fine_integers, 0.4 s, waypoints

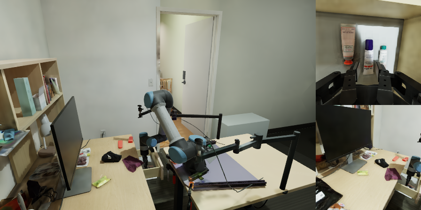R 285 -363 -166, 0 21 -98, 0 98 21, 32. Camera 556 931 813, -27 -91 -30, -96 29 0
28508,-36329,-16557,45,31225,3236,3158

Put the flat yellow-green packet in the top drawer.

28515,-36358,-16004,40,31216,3233,8460
